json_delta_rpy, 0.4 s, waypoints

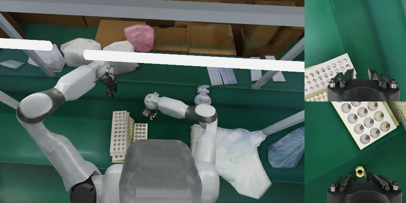R 488 -19 24, 0 -1 -100, 51 86 0, 22. L 542 226 309, 0 0 -100, 94 -35 0, 37. Camera 28 -21 1280, 43 0 -90, 1 -100 1

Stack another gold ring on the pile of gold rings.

{"right": {"position": {"x": -0.1, "y": 0.0, "z": -1.4}, "rotation": {"roll": 0.0, "pitch": 0.0, "yaw": 0.3}, "grip": 0.41}, "left": {"position": {"x": 0.0, "y": -0.2, "z": 0.1}, "rotation": {"roll": 0.0, "pitch": 0.1, "yaw": 0.0}, "grip": 0.42}}
